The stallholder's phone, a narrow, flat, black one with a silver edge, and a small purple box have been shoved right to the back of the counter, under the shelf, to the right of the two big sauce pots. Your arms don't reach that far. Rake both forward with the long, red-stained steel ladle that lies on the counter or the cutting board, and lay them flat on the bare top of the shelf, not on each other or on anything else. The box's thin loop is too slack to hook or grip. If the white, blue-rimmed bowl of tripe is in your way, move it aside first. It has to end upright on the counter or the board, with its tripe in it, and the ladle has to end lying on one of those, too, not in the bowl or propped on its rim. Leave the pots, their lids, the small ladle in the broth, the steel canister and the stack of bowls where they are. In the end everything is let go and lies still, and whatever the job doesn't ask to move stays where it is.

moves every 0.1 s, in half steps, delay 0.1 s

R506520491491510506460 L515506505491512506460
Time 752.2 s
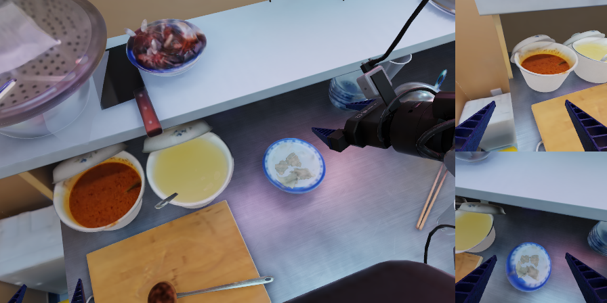C559 R554627350450558564579502561104e614629271 L414658272489528595599502511103e433610146

R512540482481520513460 L531510510481522515460
R515550476477524514460 L540510514476526518460
R515548476477524514472e515508466 L540508516478526518475
R513548476479524514485e521504465 L538508515479526516488
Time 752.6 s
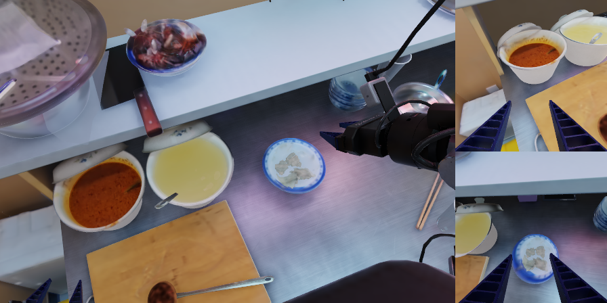C559 R556634347453562563586517547052e613632267 L420661274500541591599512495052e424603150

R513550476477522514500 L538510513477526516500
R512550478477522514500 L540510514477528516500
R514550480477524514500 L540510514479528516500
R512550480477524516500e506508469 L541512512479526516500
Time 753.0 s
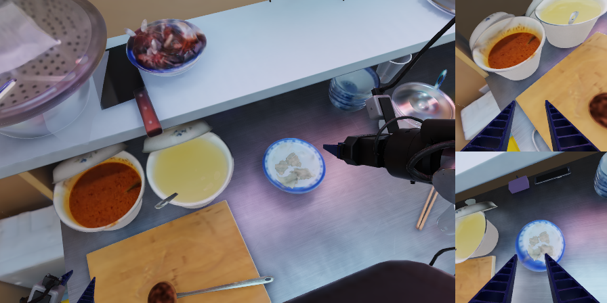C559 R558644342457567560590533528042e614634261 L427663277511557582594522473046e412593161

R512550482477524516500e510504469 L541512510477526516500
R512552482477524514500 L543510510477528516500
R509550483479524514500 L543510508478528518500
R509550485477524514500 L544510506478526518500
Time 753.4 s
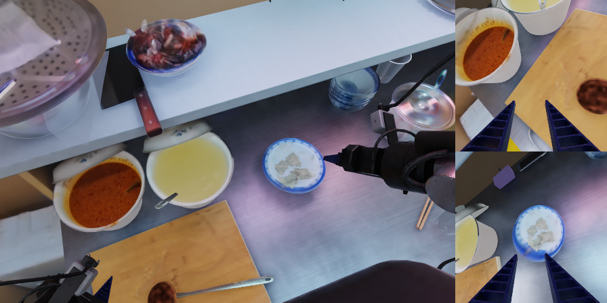C559 R561654339459572556588546505042e614637256 L435666279517572567583526451046e404584177

R510552488477524514500e499506482 L548508507479526516500
R508550489477524514500e501504484 L551506508479528514500
R508552489477522514500 L552508506479528514500
R507550495477522516500 L550510503481526517500
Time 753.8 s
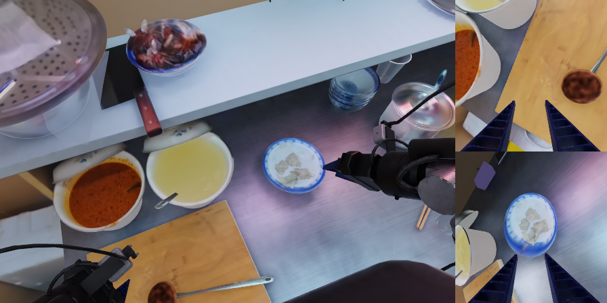C559 R562664337461576551582555481042e612639252 L445669279519585550568525431046e401591191

R507550497477524516500 L555510498479526516500
R504548501477524516500 L560510493479526516500
R502548502477524514500 L560510493479526516500
R502548502477524514500 L563512488479526516500
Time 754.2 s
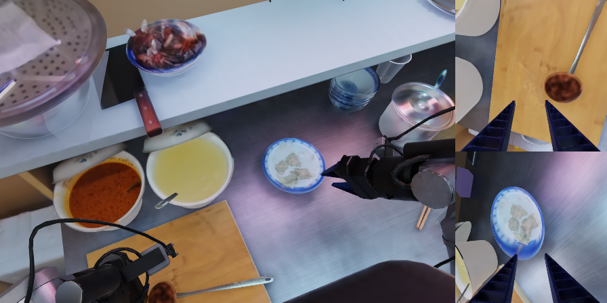C559 R563674336460580545570558458042e609642251 L456672277515594532551520416046e404604209

R502548500477524516500 L564512486479528516500
R502528500488514510500 L560512485479526514500
R502508502 L551510487483520513500
Re510494500 L541508489486516512500
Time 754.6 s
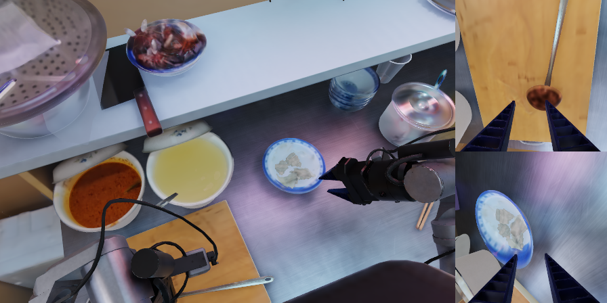C559 R564682336459582540559558443042e606643251 L469674274509599515533511406046e412610228

Re510494500 L522504494491508504500e514474541
R500502498 L517504495493506505500e507464536
L513504494494508509500
L522504494493510505500
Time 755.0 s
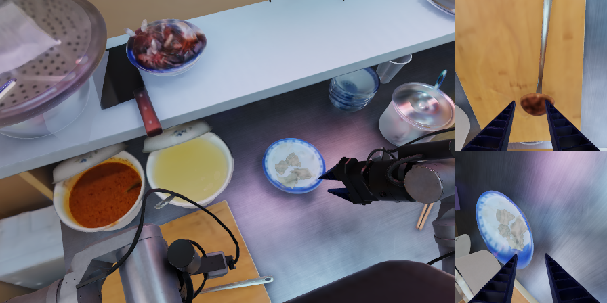C559 R564682336459582540558558443042e607643251 L474675272504600507526506404046e417608238

L515504495493506503500
L513504496495504503500e511472527
L511504496495504503500e509464526
L504502499497504506500
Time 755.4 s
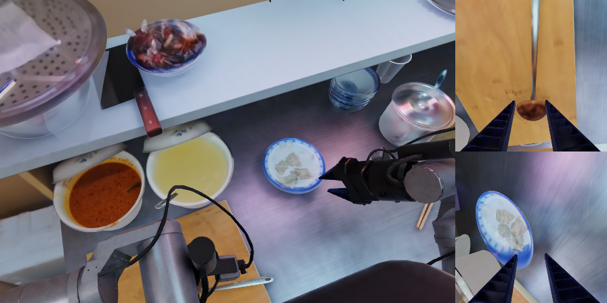C559 R564682336459582540558558443042e607643251 L478676271503600503521502402046e420606244

L509502498497504504500
L511502496495504503500
L507502497e509476516
Le502476511
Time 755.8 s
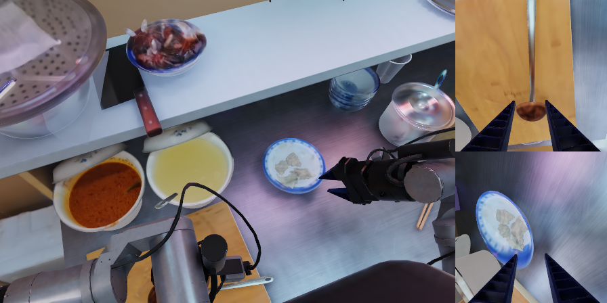C559 R564682336459582540558558443042e607643251 L480676271500600500519500402046e423604247

L496500501
hold
hold
L504528499500500500494
L510554500500500500494
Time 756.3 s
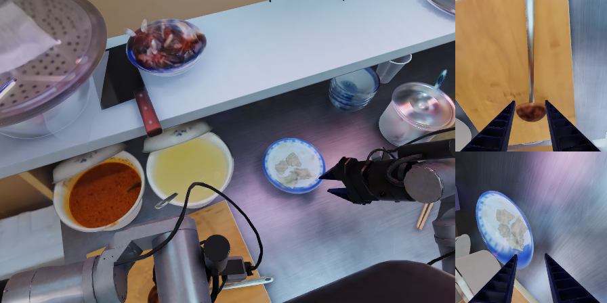C559 R564682336459582540558558443042e607643251 L480677271500600501518501402044e423602248

R490526510 L511556494
R480552521 L507546495
R481538513 L505526497
R488520508 L503520496
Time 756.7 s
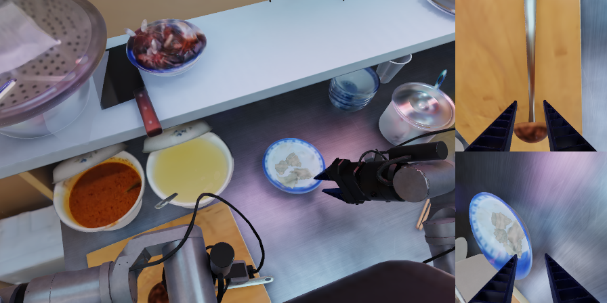C559 R561688339459582540558558443042e604644252 L482687271500600500518501402040e425607248

R490520512 L502524500
R491514506500500500460 L500518498500500500460
R496504501500500500460 L500506498500500500460
R500500502500500500473 L502500498500500500475
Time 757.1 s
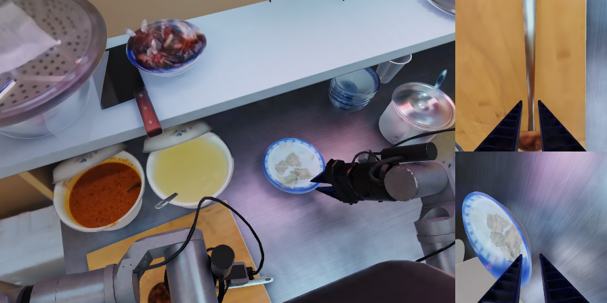C559 R560691340459582540558557443017e603645253 L482690271500600501519501402018e426609247

R500500502500500500493 L502500498500500500490
L502500498498500500490
L500500498498500500490
hold
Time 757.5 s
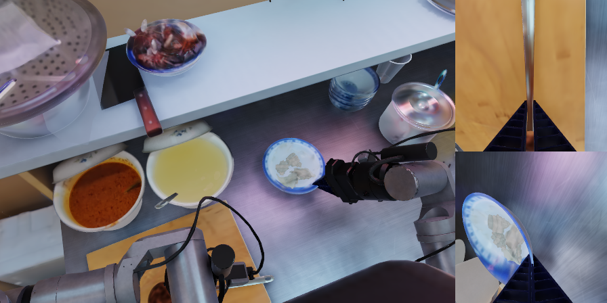C559 R560691340459582540558558443003e603645253 L482690271500600500519500402010e426608248

R503470493 L502454513
R505440485 L503406525
R503452496 L503430529
R499482504 L502480513
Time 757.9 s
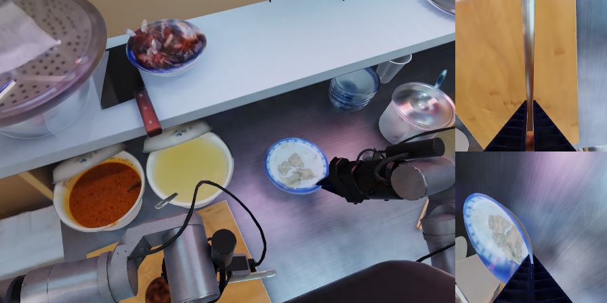C559 R560685338459582539558557442003e604644253 L482680273500600499519499402011e426604250

R500494502
R500494502 Le498490502
R499494504 Le498490502
R500496502
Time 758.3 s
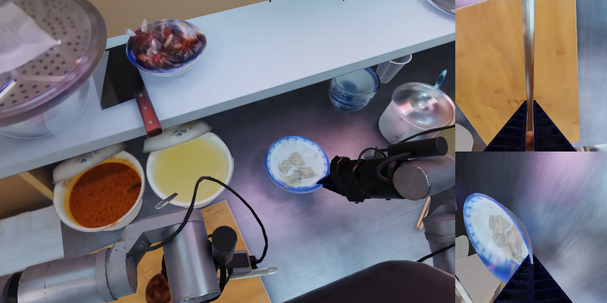C559 R561684338459582540559557442003e605644253 L482679274500600500519500402011e426602250

hold
hold
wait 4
R502500470500488500498 L505486507507506497490
R501500439500474500498 L511472516513510494490
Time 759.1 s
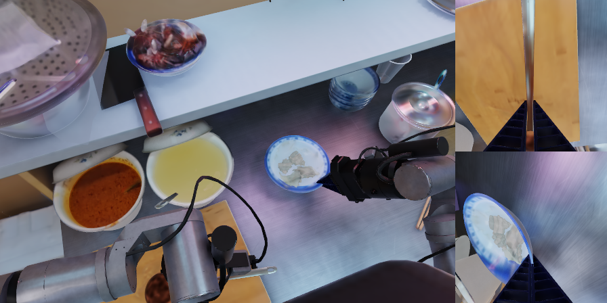C559 R560683337458582539559558444003e605643252 L482678274500600500518500402011e426601250

R506504438498476498498 L515468519515512495490
R507502440498476498498 L517470517513512496490
R505500432500472500498 L519468518515512495490
R506502438498476500498 L515470519515512495490
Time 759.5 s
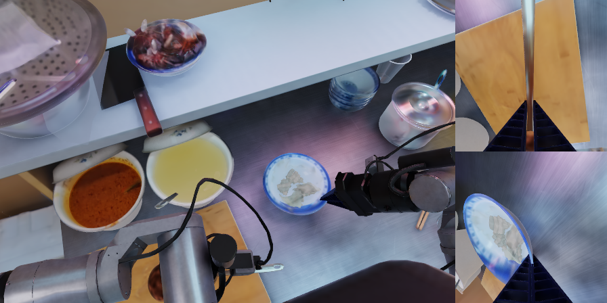C559 R561683324451582531569558456003e610642246 L485672277504599510511509401011e424598250

R508502438498476498498 L515472517513512496490e496478501
R507500432500472500498e533478468 L519470520515512495490e498478502
R506502436498476500498e534476470 L517474517513512496490
R506504436498476498498 L517474517513512496490
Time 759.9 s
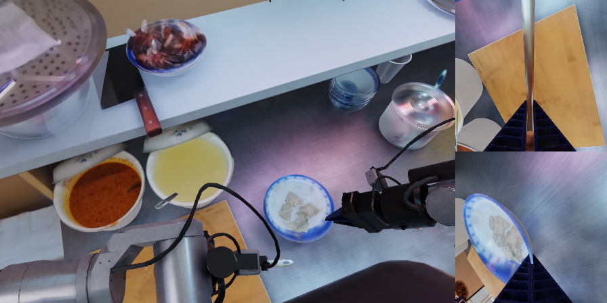C559 R562683311446582521576557470003e615639240 L488667281508598519504519402011e423595250

R503502429498472500498 L520472522515512495490
R504504436498474500498 L519474518513512494490
R505520454500482500498e519482477 L522472523515514495490
R503536462498486500498e514486478 L527468528520516494490
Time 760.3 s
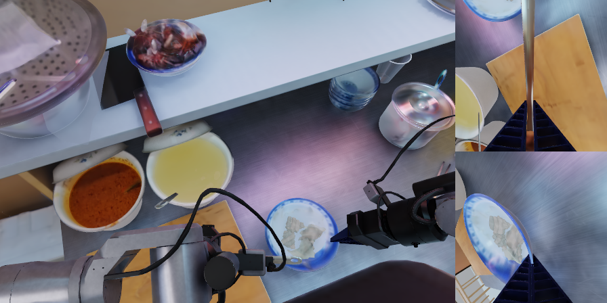C559 R562684299444582511580557485003e619636235 L492662285513595527496528404011e423593250

R503536472496492499498 L533468531520516494490
R500526490 L533470531520516494490
R499514496500500500540 L537474531520516494490
R499506496498500500540 L537478531520516494490
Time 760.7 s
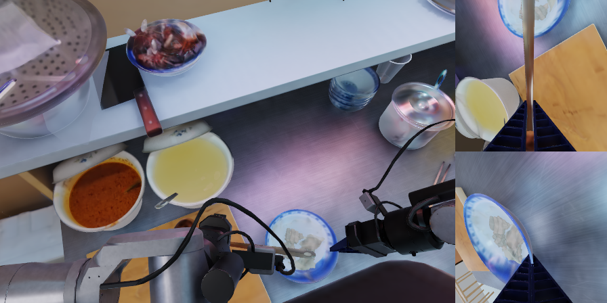C559 R563689295443582508581557488008e620634232 L498656292521590539488542410011e423592250

R501504496498498500531 L541480532520518492490
R501504496498498500511 L541484530520518494490
R518480493 L538490526515514495490
R534454490 L532494524513512494490
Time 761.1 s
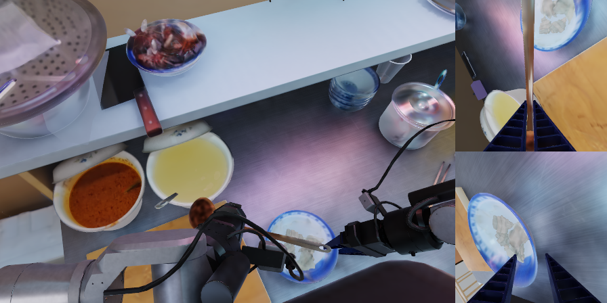C559 R563688295443582507581558488044e620634232 L506651299530582548480555419011e423593250

R545446496 L528496524513510496490
R536442495509496504500e532460482 L534496527513512494490
R526436493518490512500e528460469 L543492533518516493490
R518464493511492506500 L525496521511510496490
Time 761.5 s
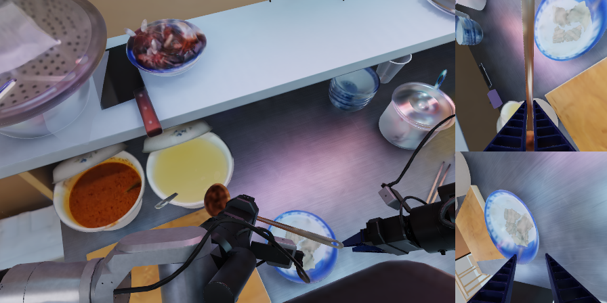C559 R569676294440579509579561494044e625628230 L513649305538575554475564428011e425596251

R509472496513492507500 L527496517509510496490e508524501
R501460492522486514500 L537492529515514495490e510528502
R503456493523486519500 L527494519511508496490
R503456493523486519500 L505500505
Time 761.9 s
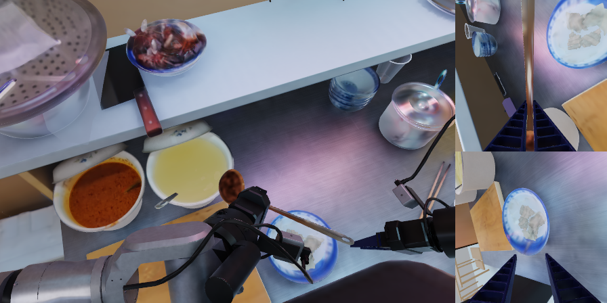C559 R570667292432572514573568510044e626626224 L519648310545569557471571436011e426600251

R503456493523486517500e503488476
R503456493523484517500e506486481
R505456493523484517500
R503456493523486519500
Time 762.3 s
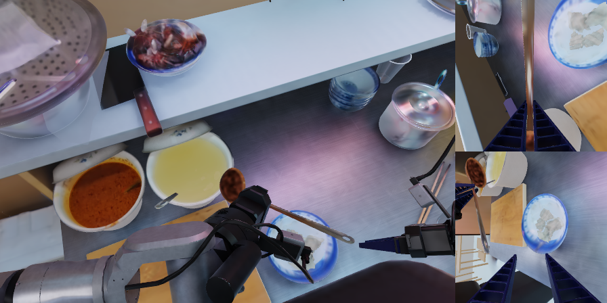C559 R570657291421558517560573532044e626625220 L519648310545568557471572437011e427600251

R503456493523486519500
R503454494523486517500e505490495
R499454496525484517500e511486496
R499460494523484517500
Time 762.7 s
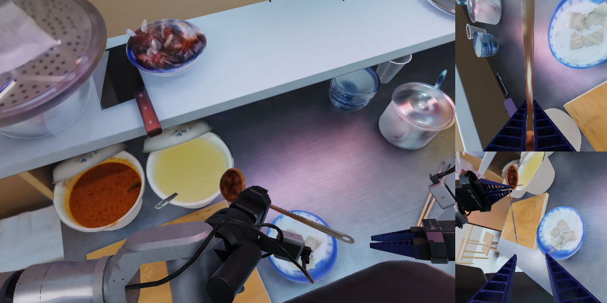C559 R569646289411543516545573552044e625625219 L519648310545568557471572437011e427600251

R470482498516490513500
R444502506509494508500
R438508504505494505500e493510505
R467504502e502498500
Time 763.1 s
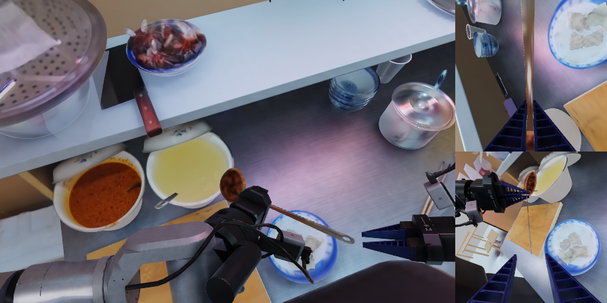C559 R562643290407534514535570562044e624627220 L519648310545568557471572437011e427600251

R476510497
R469512502
R467510502
R475508501
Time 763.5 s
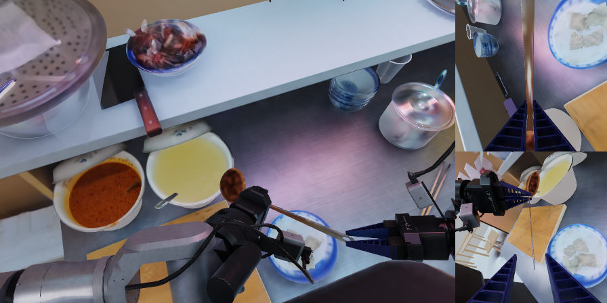C559 R556645290407534514535570563044e623628220 L519648310545568557471572437011e427600251

R479508502
R484506501
R486506499
R487506502
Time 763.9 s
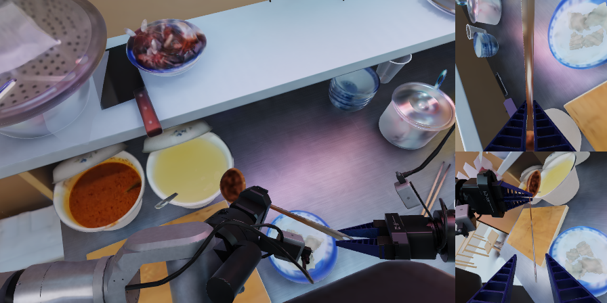C559 R552646291407534514535570563044e622629221 L519648310545568557471572437011e427600251

R489504502
R490504500
R490506500
R492504500
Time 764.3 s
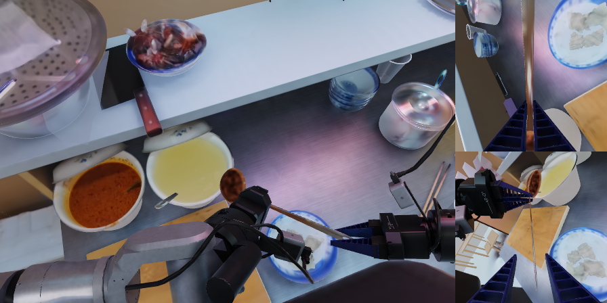C559 R550646291407534514535570563044e621630221 L519648310545568557471572437011e427600251

hold
hold
hold
hold
R504506501499498504486
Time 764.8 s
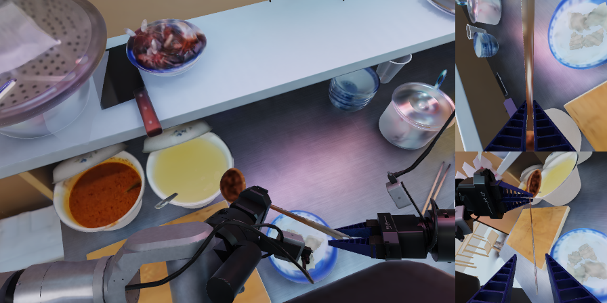C559 R549647291407534514534570563044e621631221 L519648310545568557471572437011e427600251

R506508501501498506486
R504504501499500504462
R502502498500500502469
R500500498500498500484
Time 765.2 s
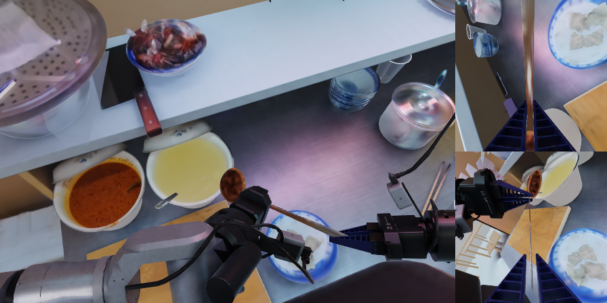C559 R550648292406531513532570563010e620631222 L519648310545568557471572437011e427600251

hold
hold
hold
L500500500500500500525
L500500500500500500525
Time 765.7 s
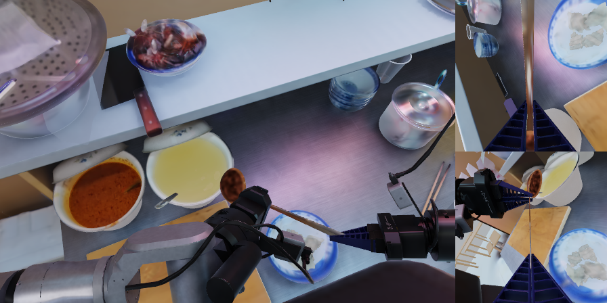C559 R550648291406531513532570564003e621631222 L519648310545568557471572437013e427600251

L500500500500500500518
hold
hold
hold
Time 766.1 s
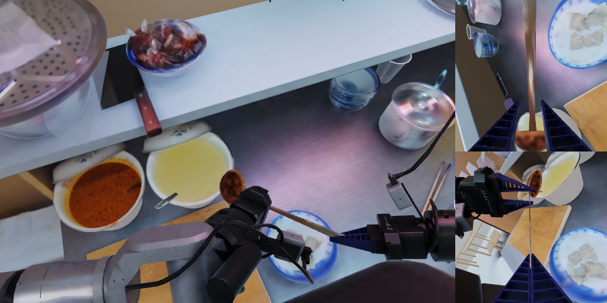C559 R550648291406531512532570564003e621631222 L519648310545568557471572437034e426600251

hold
R503498515493510503498 L483484483
R509496528485518505498 L466468463498498500500
R509496526487516504498 L466468465
R509496526487516504498 L462488466493496503500
R509496528483520505498 L446508463489492504500
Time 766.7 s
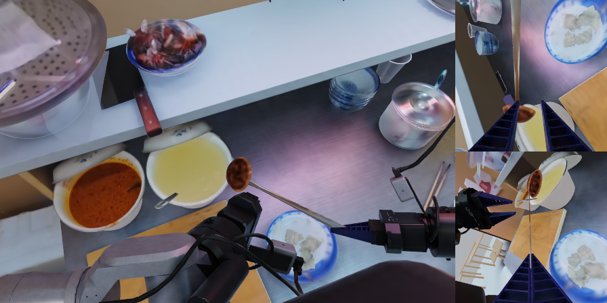C559 R551647296406530519535577553003e621631222 L513644304544570557472571435034e421596247

R510498524487516504498 L453510471491492502500
R510498524487516504498 L455522471489492504500
R510498532485520505498 L449534470487490506500
R509500528487516504498 L454534475489490504500
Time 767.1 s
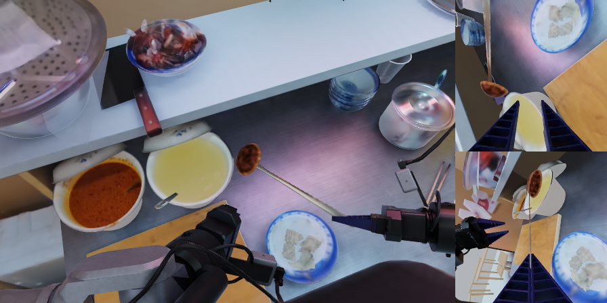C559 R552646302408529528538584539003e621631222 L503647298539575554474565428034e415594241

R509500528487516504498 L454536473487490504500
R508498532487518506498 L446538471487490506500
R507498528489516506498 L454534475487490504500
R505500536486518508498 L479518484494496501500e491510484
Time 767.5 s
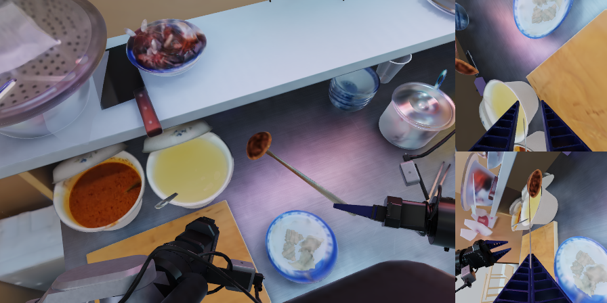C559 R554645308412529537539588526003e621631222 L493654293533580550478558421034e411594235

R507502546482524509498 L495506493e497510493
R507502550482526509498
R507502550482526511498
R505502550482524511498
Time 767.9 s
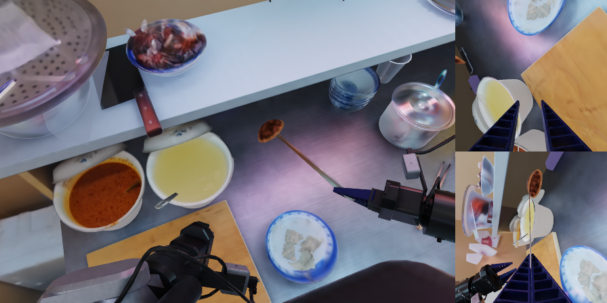C559 R556646318417528549536593506003e620632223 L491655291532581549479557420034e410595233

R507504550482524511498
R497508558489520504498e493514527
R488512565494516499498e492516541
R483510568496516499498
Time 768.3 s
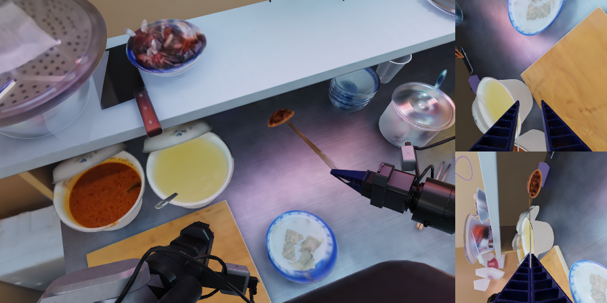C559 R556647330425530559531595490003e620634227 L491655291532581549479557420034e410595233

R488508542496510499498
R488508541496508499498
R489512559494514497498
R483512568494514497498
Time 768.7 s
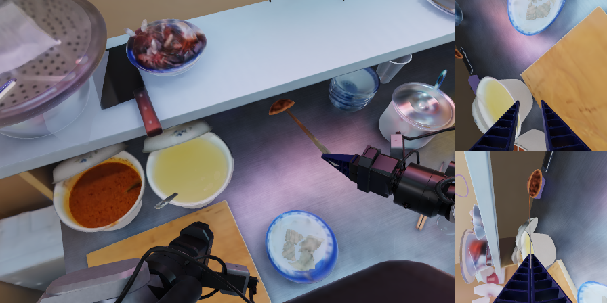C559 R554650342431533565530594483003e619635235 L491655291532581549479557420034e410595233

R486506542498508500498
R488508542498510500498
R489514559494514499498
R483510568496514499498
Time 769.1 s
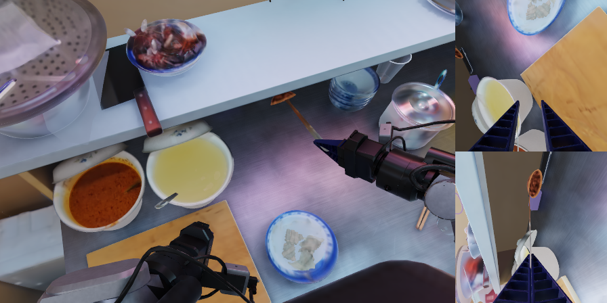C559 R552652353438536569529593477003e617637244 L491655291532581549479557420034e410595233

R489506545498510498498
R486508542498508500498
R483516558498510500498
R479516565498512500498
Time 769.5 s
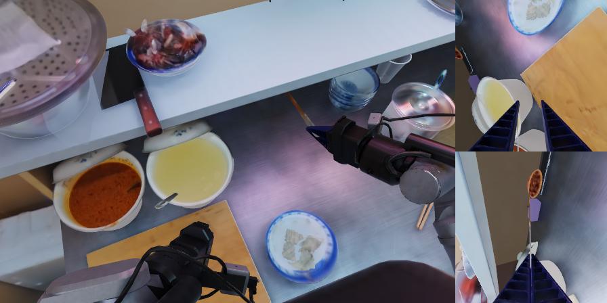C559 R549654364444539573528592473003e612639253 L491655291532581549479557420034e410595233

R486510542498508500498
R484514540502504502498
R479524555504504503498
R477526559504504501498
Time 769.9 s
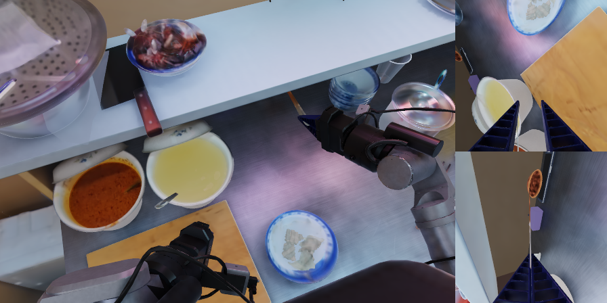C559 R546658375448538576526592472003e606640261 L491655291532581549479557420034e410595233

R484516540504504501498
R488516530504502501498
R486518530506500501498
R487516528
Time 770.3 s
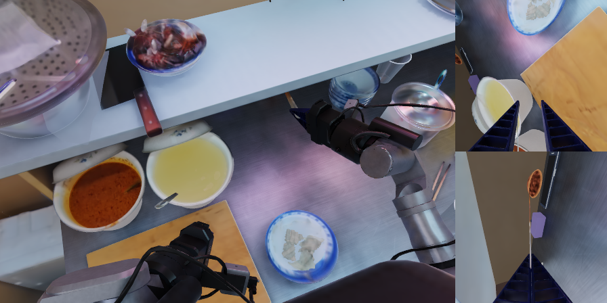C559 R542661384449535579525593474003e600641267 L491655291532581549479557420034e410595233

R490514522504500501498
R490508519e480504510
R491510513502500502498
R495504513
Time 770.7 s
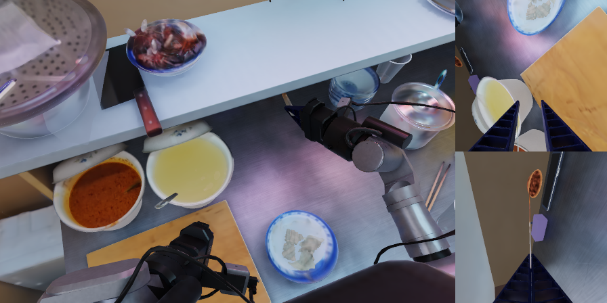C559 R540664388448533579524594477003e596641270 L491655291532581549479557420034e410595233

R500504512
R496502509502502500498
R494504509
R494506509502500500498
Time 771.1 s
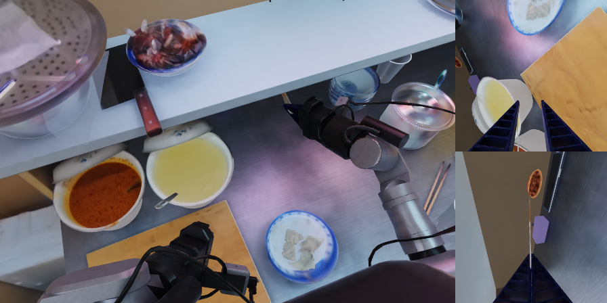C559 R539665390449532580523595477003e595641271 L491655291532581549479557420034e410595233

R497504507
R498502502
hold
hold
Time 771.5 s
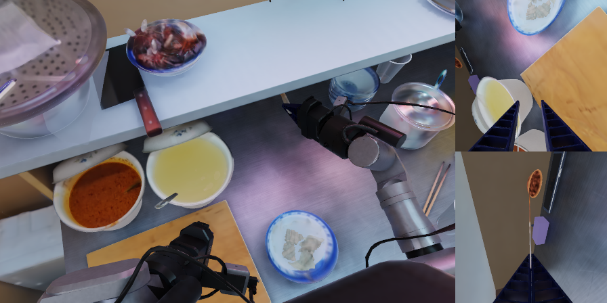C559 R539666391449531580523595478003e594640272 L491655291532581549479557420034e410595233

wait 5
R496514509493500497498
R492526521485500493498
R509508498489496492498
R526492470495492493498
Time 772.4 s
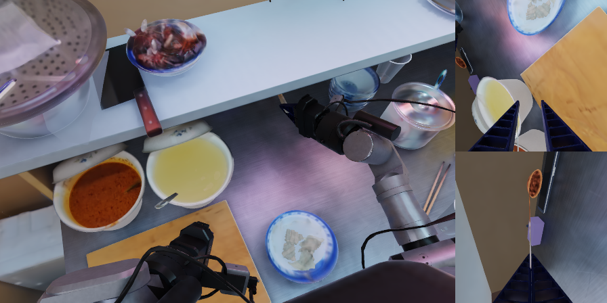C559 R538668392449537578526593472003e593639275 L491655291532581549479557420034e410595233

R542492453496490491498
R545494447496488489498
R549496446498486489498
R549498446500486490498
